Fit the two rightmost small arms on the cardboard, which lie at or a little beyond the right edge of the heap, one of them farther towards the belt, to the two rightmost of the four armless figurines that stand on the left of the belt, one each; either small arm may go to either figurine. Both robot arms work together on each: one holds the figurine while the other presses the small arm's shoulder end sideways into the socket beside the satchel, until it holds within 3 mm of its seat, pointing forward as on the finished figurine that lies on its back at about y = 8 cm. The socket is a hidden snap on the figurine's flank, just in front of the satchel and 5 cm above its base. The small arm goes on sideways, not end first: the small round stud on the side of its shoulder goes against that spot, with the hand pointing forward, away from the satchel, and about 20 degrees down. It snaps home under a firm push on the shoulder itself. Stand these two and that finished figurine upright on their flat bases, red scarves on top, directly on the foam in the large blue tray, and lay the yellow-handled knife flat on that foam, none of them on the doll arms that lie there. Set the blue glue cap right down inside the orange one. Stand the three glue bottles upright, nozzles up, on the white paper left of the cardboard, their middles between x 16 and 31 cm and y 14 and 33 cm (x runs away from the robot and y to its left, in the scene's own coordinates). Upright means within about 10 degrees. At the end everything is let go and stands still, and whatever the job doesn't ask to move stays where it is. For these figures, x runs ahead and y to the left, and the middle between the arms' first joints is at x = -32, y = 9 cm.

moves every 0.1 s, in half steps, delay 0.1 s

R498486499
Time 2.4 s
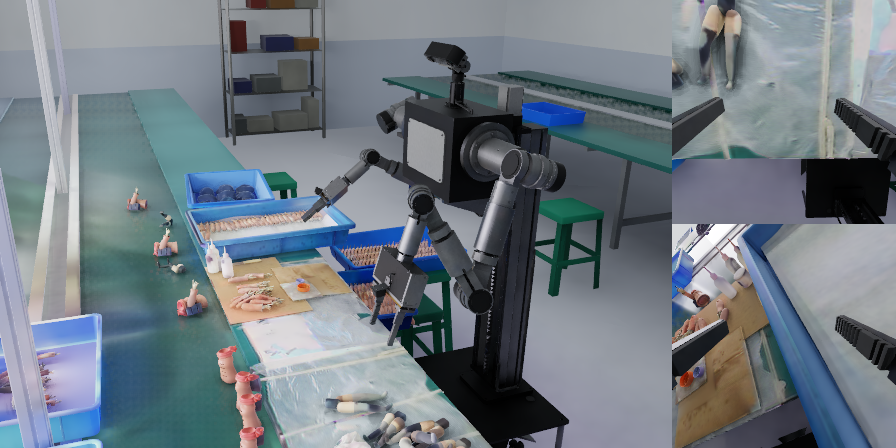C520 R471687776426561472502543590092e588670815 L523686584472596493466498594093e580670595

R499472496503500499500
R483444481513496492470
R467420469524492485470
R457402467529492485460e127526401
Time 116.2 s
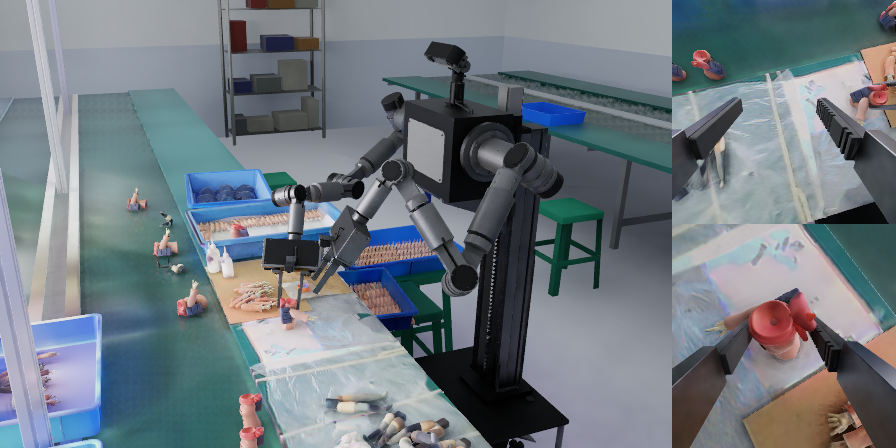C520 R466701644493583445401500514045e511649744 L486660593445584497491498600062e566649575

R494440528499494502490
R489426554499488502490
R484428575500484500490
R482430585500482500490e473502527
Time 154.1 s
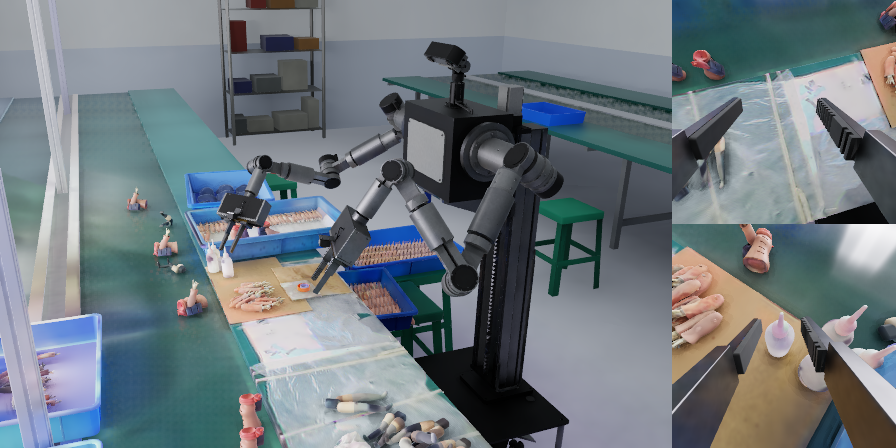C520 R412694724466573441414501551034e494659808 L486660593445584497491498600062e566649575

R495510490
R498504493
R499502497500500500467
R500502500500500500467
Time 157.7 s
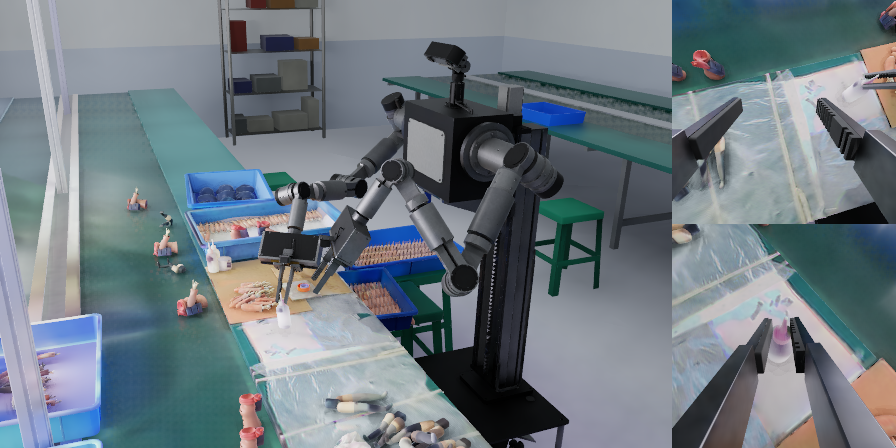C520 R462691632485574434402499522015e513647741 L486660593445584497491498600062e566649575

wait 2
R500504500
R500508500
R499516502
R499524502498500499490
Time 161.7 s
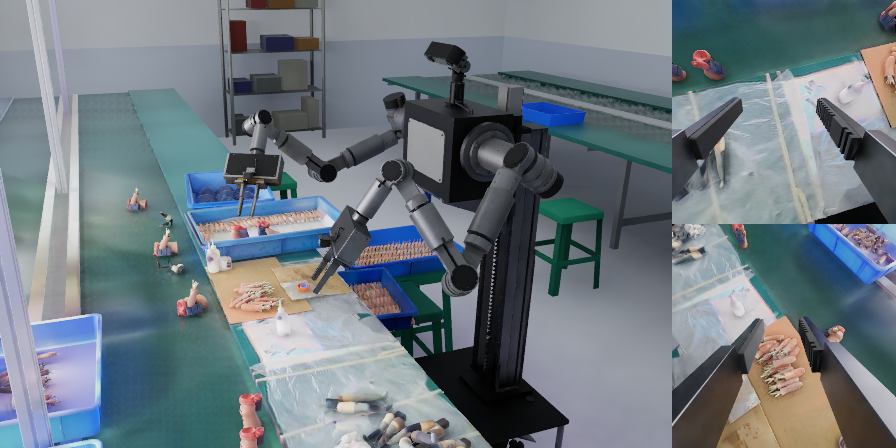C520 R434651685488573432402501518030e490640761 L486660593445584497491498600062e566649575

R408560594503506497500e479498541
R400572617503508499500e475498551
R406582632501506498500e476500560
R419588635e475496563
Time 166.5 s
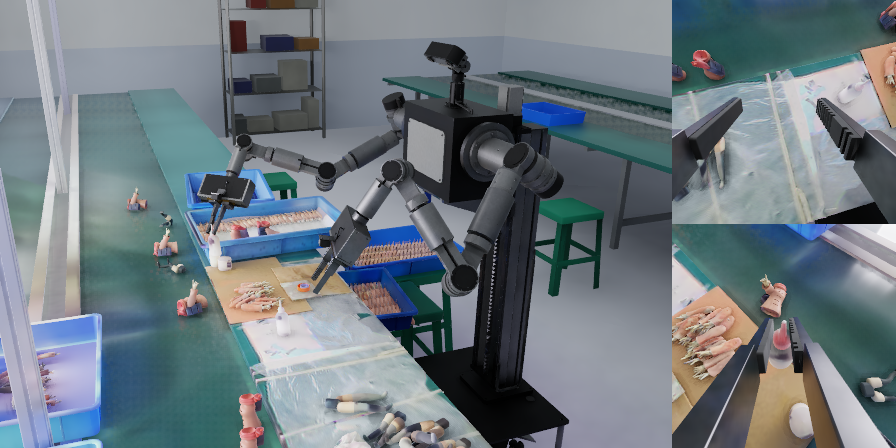C520 R405673709474572436408500538014e491642762 L486660593445584497491498600062e566649575

hold
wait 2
R506508479e505502493
R522524421503500497490e520504473
R551544353506500496490e537506450
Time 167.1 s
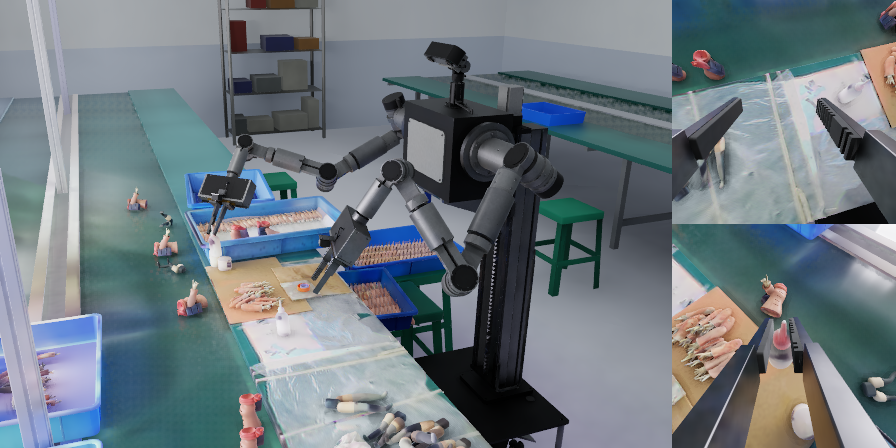C520 R406675706473573437408500539011e493643760 L486660593445584497491498600062e566649575

R585554301505500498492e557510431
R615556276e571510426
R638550278499498504500e575506429
R500500500500500500500
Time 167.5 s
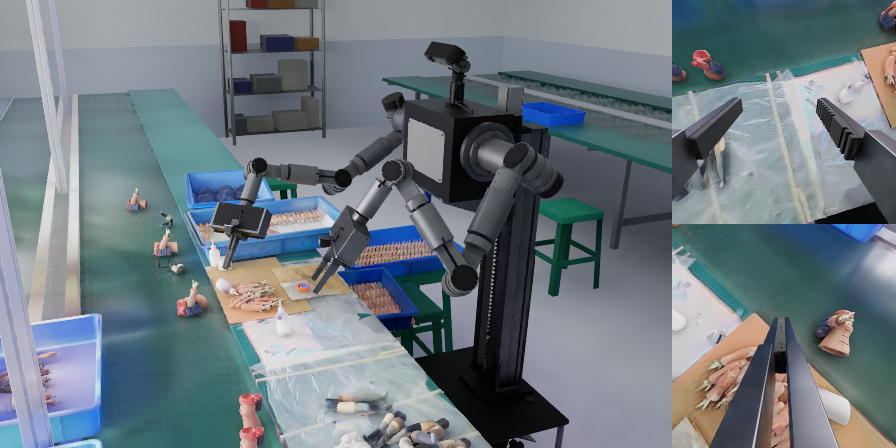C520 R425686665474575439408501540000e502644748 L486660593445584497491498600062e566649575

R500500500500500500500
R511506464499506504500
R539508457
R494498504
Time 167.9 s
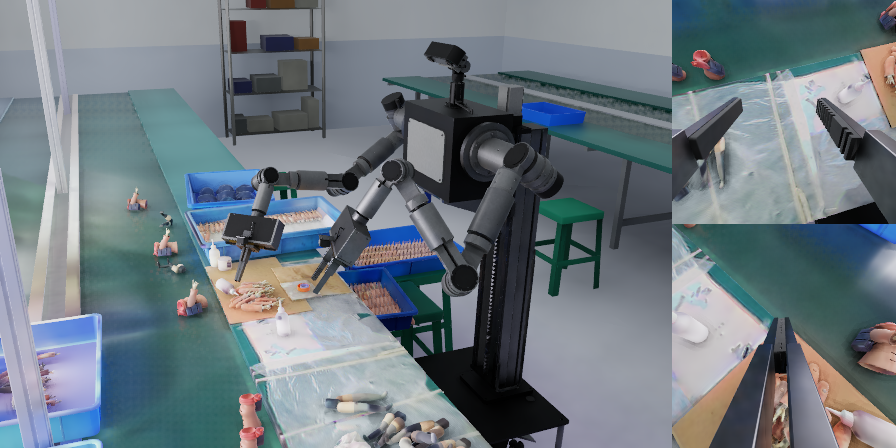C520 R430688658475575439408502540000e506645745 L486660593445584497491498600062e566649575

hold
hold
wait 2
R499502504504496501514
R497504508508494503508
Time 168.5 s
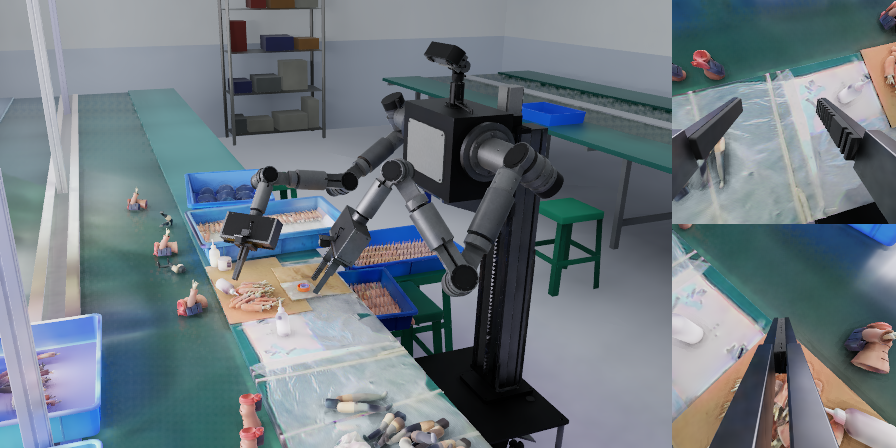C520 R429687658474575439408501540002e506644745 L486660593445584497491498600062e566649575

R497504514512490507508
R496508522516486508500
R496508524518484509510
R496508524520484509507
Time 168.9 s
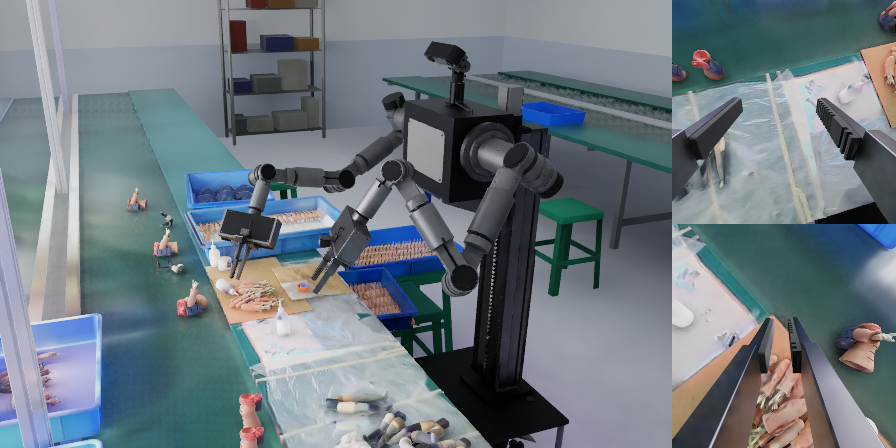C520 R428688661475579444406492532014e504642745 L486660593445584497491498600062e566649575

R496508524520484509510
R493508525519484511507
R493506525519484511509
R496508524520484509507
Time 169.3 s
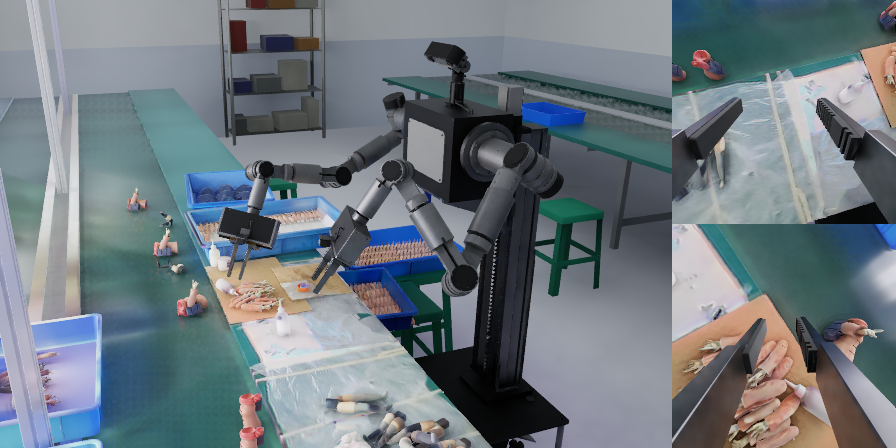C520 R427690667475585454403480516029e501639746 L486660593445584497491498600062e566649575

R496508524520484509510
R496508524520484509507
R496508524518484509509
R493508525518484509507
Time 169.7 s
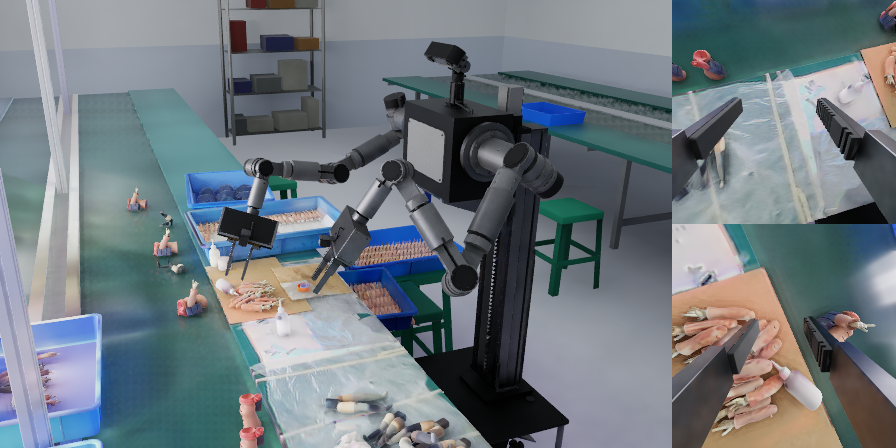C520 R427692671474589463404473503040e499637746 L486660593445584497491498600062e566649575

R493506525520484509500
R496506524520484509500
R496508524519482511500
R496508524519482511500e510498491
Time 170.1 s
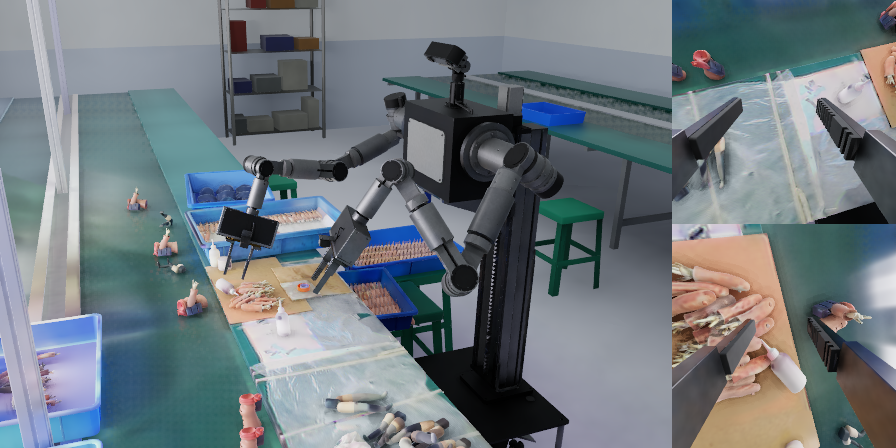C520 R425693677471592473407467487045e498635745 L486660593445584497491498600062e566649575

R496508524520484509500e509496488
R496508522518486509500
R497504514511492504500
R498504512511492504500
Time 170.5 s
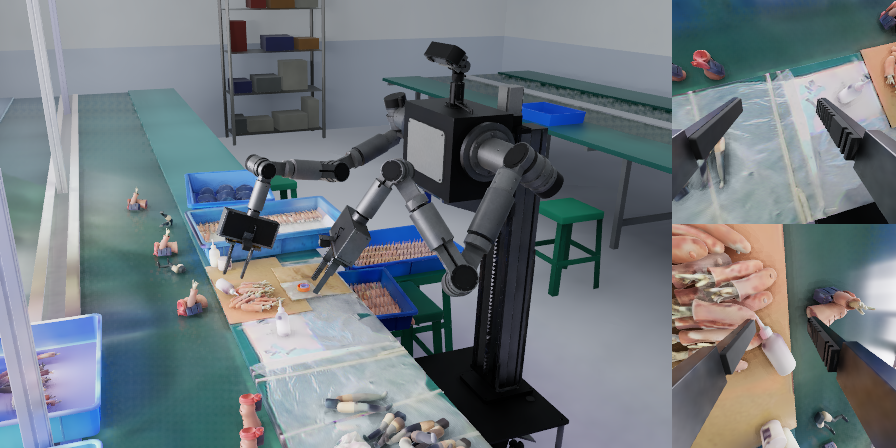C520 R424695682467593482411463472045e499636744 L486660593445584497491498600062e566649575

R496504516514488507500
R499506515511490506500
R499506515511490506500
R497506514512490507500
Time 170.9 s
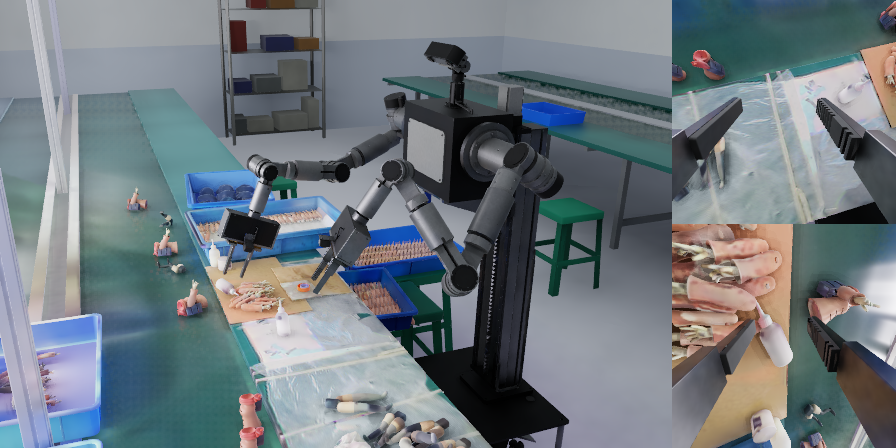C520 R423696685465593487415462463045e500636744 L486660593445584497491498600062e566649575

R497504514511490504500
R498502510508494503500
R499504508507494505500e511504493
R498504510507492505500
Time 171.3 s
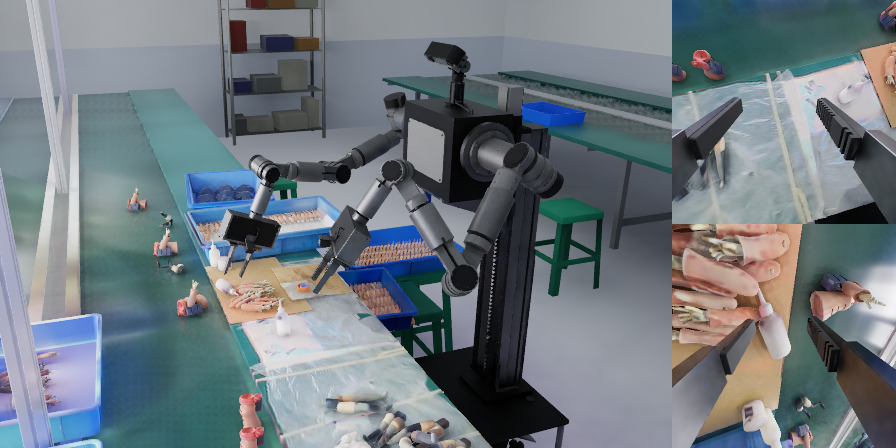C520 R423697687462592492419463455045e500637744 L486660593445584497491498600062e566649575

R499504508508494503500
R499504508508494503500
R499502508508494503500
R498502506
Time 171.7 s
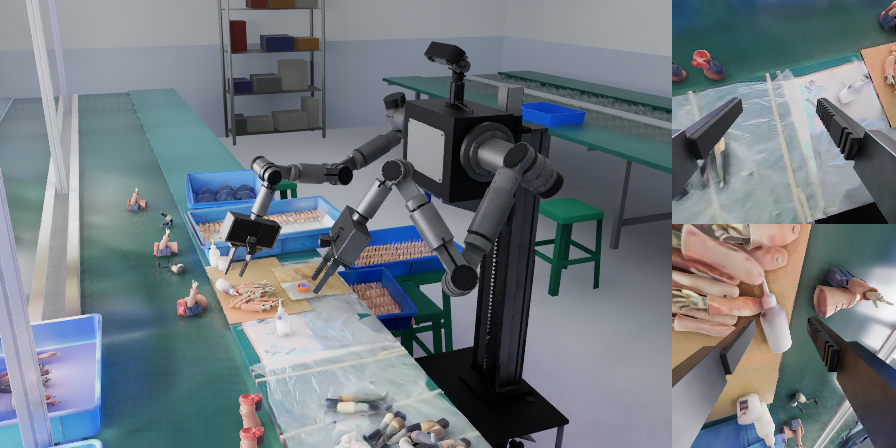C520 R422698689460591495423463448045e502638743 L486660593445584497491498600062e566649575

R499502504503498503500
R498502506505496504500
R500502506506494502500
R500502506506496502500
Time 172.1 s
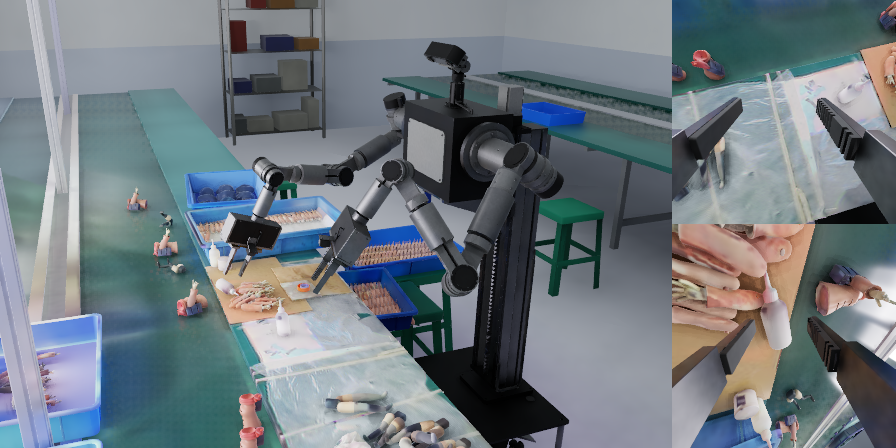C520 R422698690458591497424463446045e502639743 L486660593445584497491498600062e566649575

R500502506506496502500
R500502506506496502500
R498502506506496502500e513504492
R498502506e513504492
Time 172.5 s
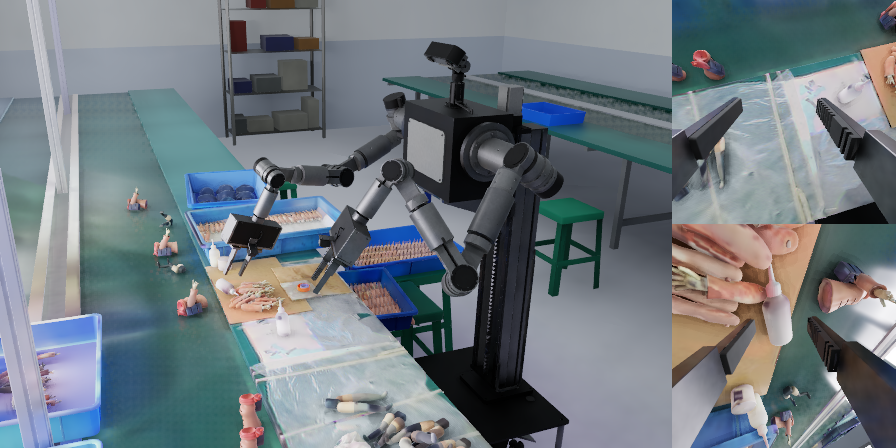C520 R422698692457590500427465442045e503639743 L486660593445584497491498600062e566649575

R501502503501496503500
R501504504503496503500
R500502506506496502500
R501500504
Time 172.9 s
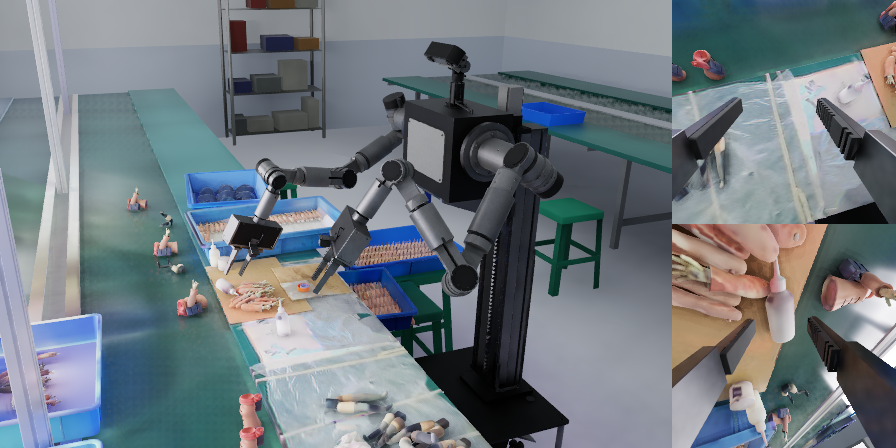C520 R422699693455589501429465439045e505641742 L486660593445584497491498600062e566649575

hold
hold
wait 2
R498504499
R496506501
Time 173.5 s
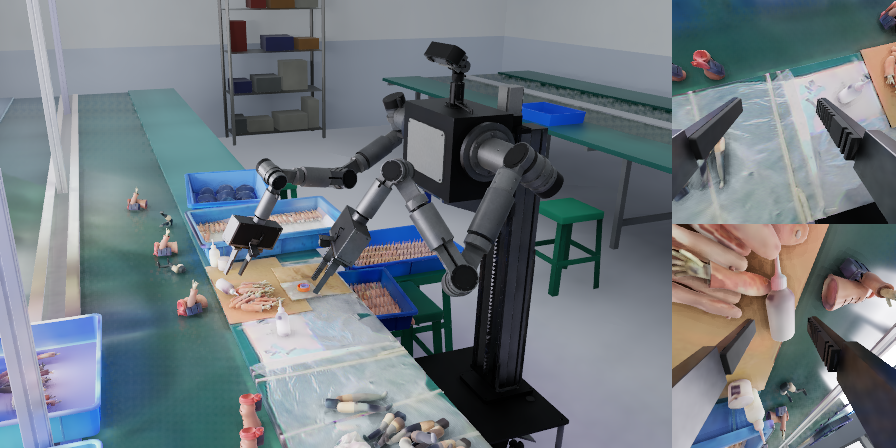C520 R422699693455589502429466438045e505641742 L486660593445584497491498600062e566649575

R493512502
R490518503500498500500
R490520503
R489520502
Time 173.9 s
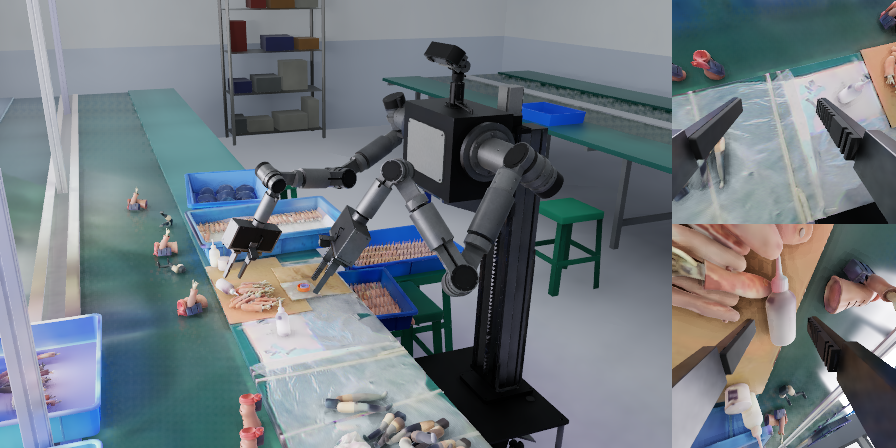C520 R421702693455589502430466437045e504640743 L486660593445584497491498600062e566649575

R489520502
R489520502500498500500
R489520500
R489520500
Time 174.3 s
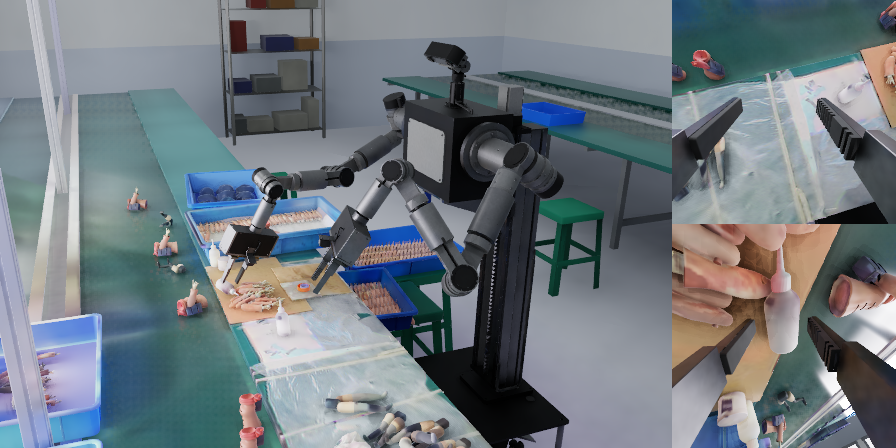C520 R419706693455589501431466436045e503639744 L486660593445584497491498600062e566649575

R491518501
R491516501
R494510500
R496504501
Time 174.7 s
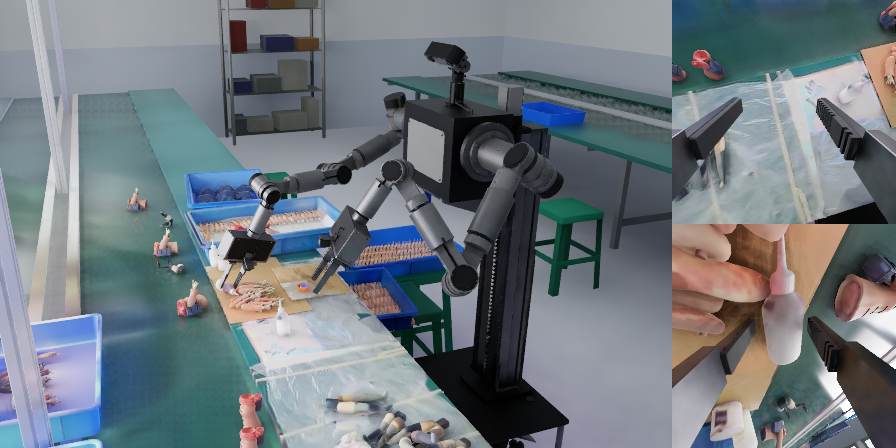C520 R417710693455589501431466435045e501637744 L486660593445584497491498600062e566649575

R498504499500500500460
R500502500500500500460
R500500500500500500465
R500500500500500500469
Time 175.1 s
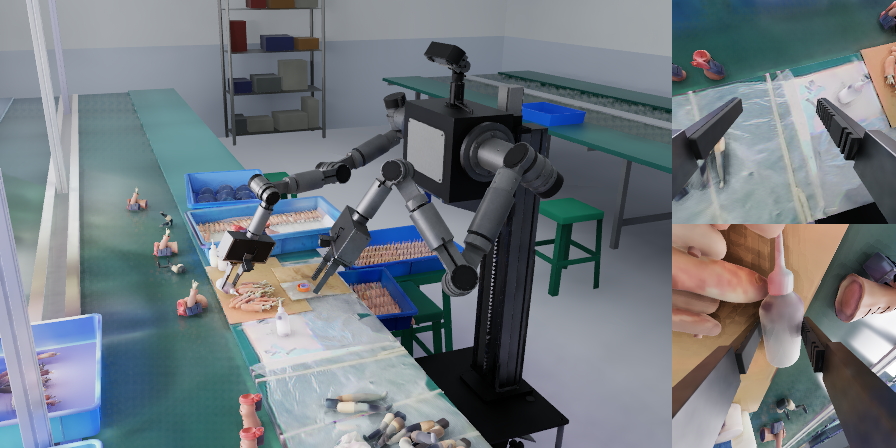C520 R417711693455589501431466435032e500637744 L486660593445584497491498600062e566649575

R500500500500500500470
R500500500498500499470
R497498501
R494496504
R490490509
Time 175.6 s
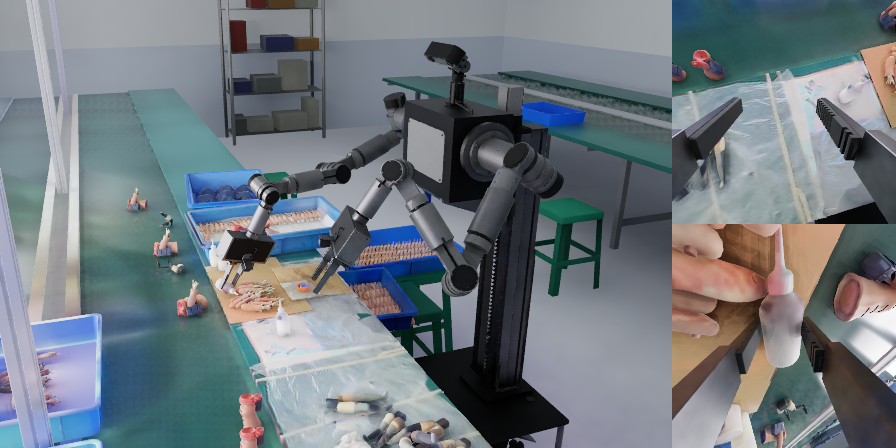C520 R416710693455589500431466436032e500637744 L486660593445584497491498600062e566649575

R485486512
R491458507e506496494
R498430506498502499490
R526424482486508497490
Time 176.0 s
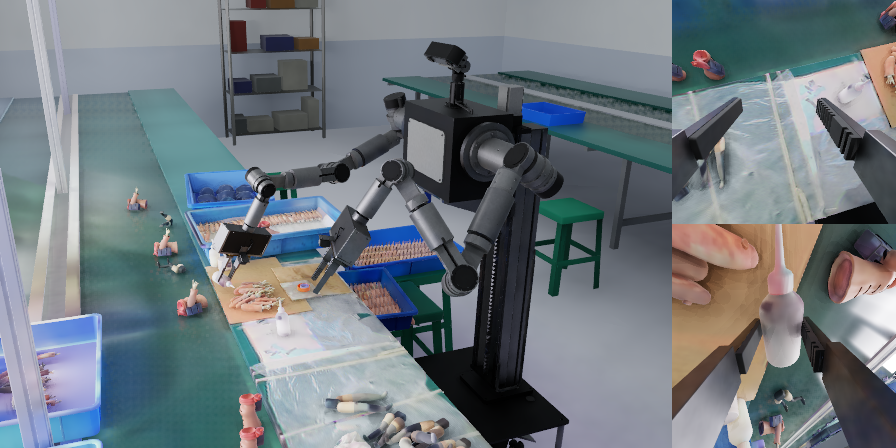C520 R414704696455589500431466437032e500637744 L486660593445584497491498600062e566649575

R550430461476510496490
R564438447470512494490
R565438445469514493490
R565438445469512493490
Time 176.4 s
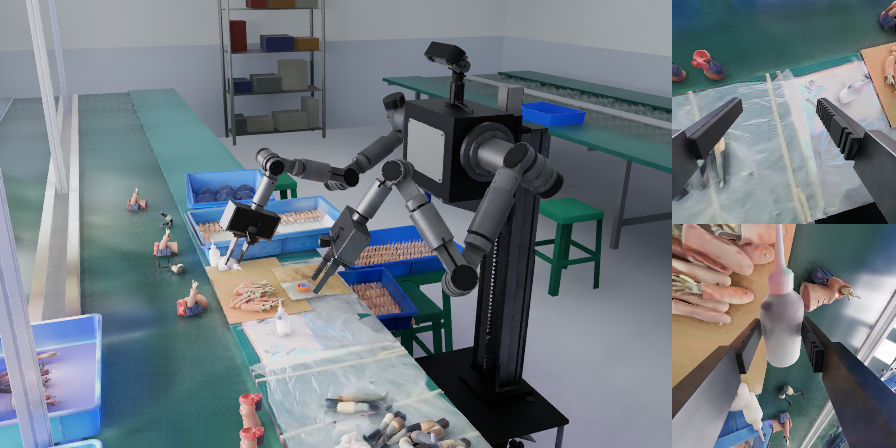C520 R423689688457590488425458449032e508640740 L486660593445584497491498600062e566649575

R565440445469512493490
R548456460479510494490
R533472474486506497490
R515486488492502497490
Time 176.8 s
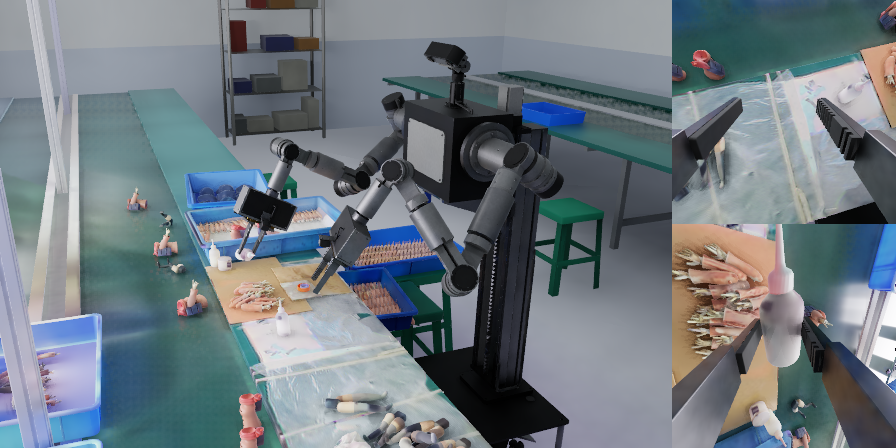C520 R435678678459588475420453463032e515641736 L486660593445584497491498600062e566649575

R505498498e494504504
hold
hold
hold
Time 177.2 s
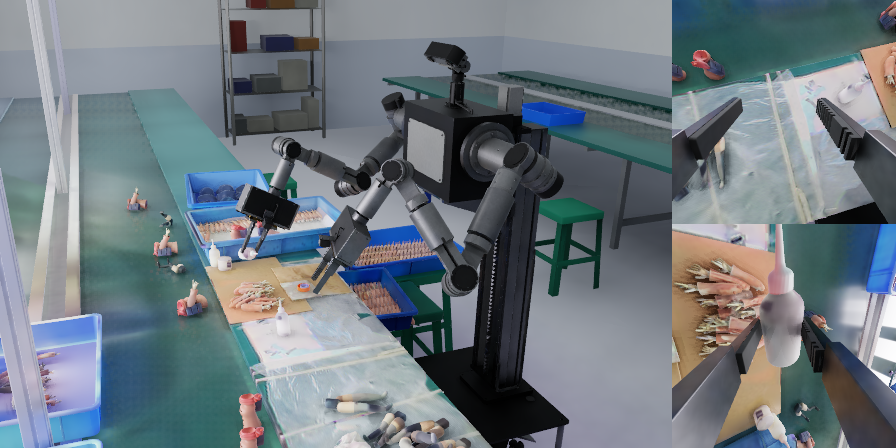C520 R436677677460588473419453465032e516642736 L486660593445584497491498600062e566649575

hold
R499502496499500502490e502504501
R497510484492502504490e507514505
R498522470484504503490e514526509
R502532454477504504490e520536516
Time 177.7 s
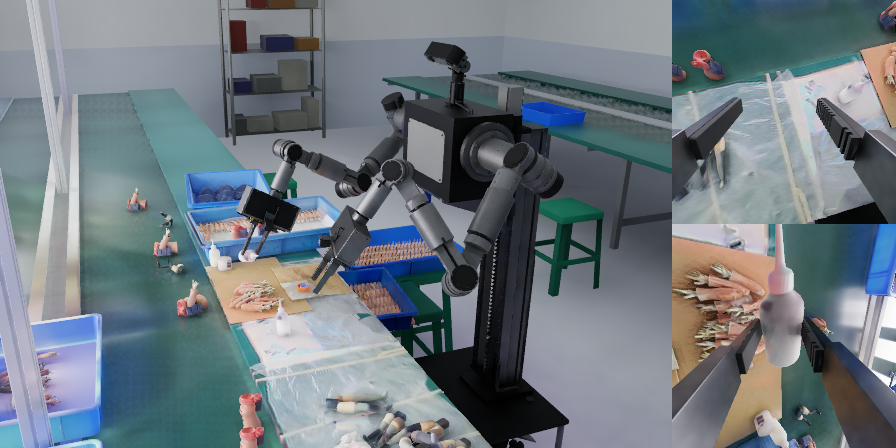C520 R436679674460586470419451467032e517644737 L486660593445584497491498600062e566649575

R508536441471506504490e529546521
R517540434464508504490e538552524
R527538431459508502490e547558530
R540536431454510498490e552558534
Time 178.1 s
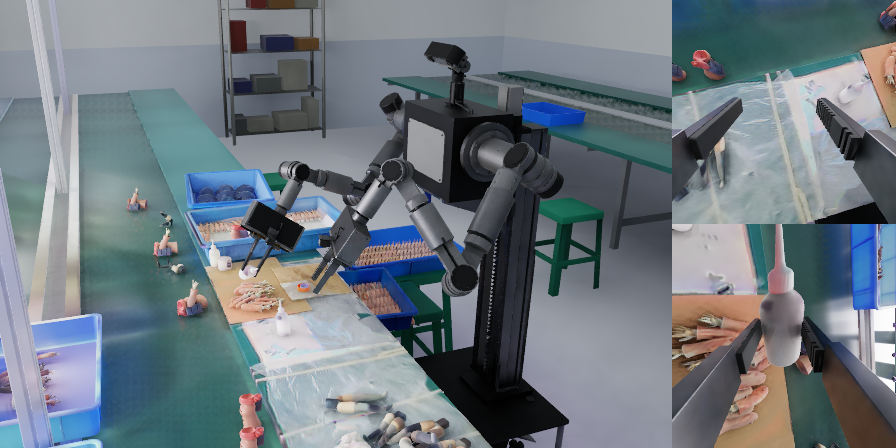C520 R439686662455576453420442484032e524653741 L486660593445584497491498600062e566649575

R552530432449514494490e559558538
R560524439446514489490e564554540
R567516450445514487490e568550542
R571510464447518483490e572544543
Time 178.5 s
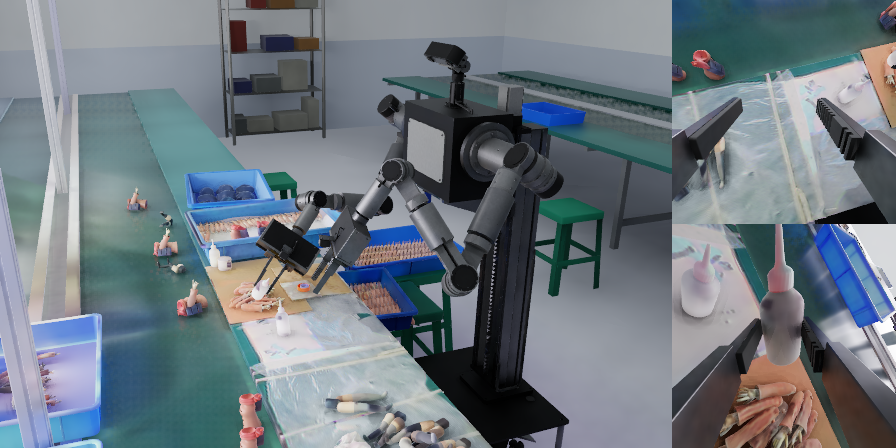C520 R449691648452556432417447515032e536665749 L486660593445584497491498600062e566649575

R572506477450518480490e572538543
R568500488452518479490e569530540
R562498499457518478490e565524538
R552498508463516480490e558518534
